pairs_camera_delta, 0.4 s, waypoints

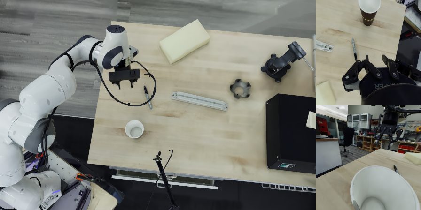R -159 -93 1311, 1 60 80, -99 12 -8, 55. Camera 1355, 0 -26 -96

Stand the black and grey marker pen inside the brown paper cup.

position x=+94 y=-1 z=+65 rotation rx=-5.5 ry=+0.9 rz=-10.7 grip=-1
